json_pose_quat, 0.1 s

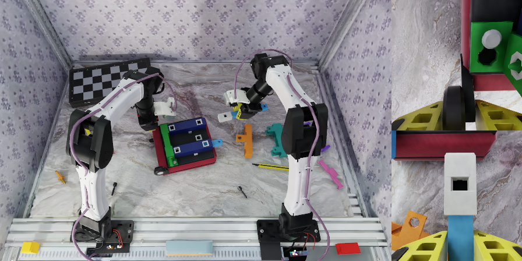R 389 -156 119, -11 46 -88, 97 25 0, 19. L 364 168 90, 2 3 -100, -97 -24 -3, 22. Camera -170 -2 953, 50 0 -86, 0 -100 0
{"right": {"position": [0.389, -0.156, 0.119], "rotation": [0.191, -0.594, -0.766, -0.151], "gripper": 0.019}, "left": {"position": [0.364, 0.168, 0.090], "rotation": [0.019, -0.788, 0.616, 0.000], "gripper": 0.022}}

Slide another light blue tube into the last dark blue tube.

{"right": {"position": [0.389, -0.156, 0.120], "gripper": 0.005}, "left": {"position": [0.361, 0.161, 0.084], "rotation": [0.003, -0.787, 0.617, -0.002], "gripper": 0.006}}
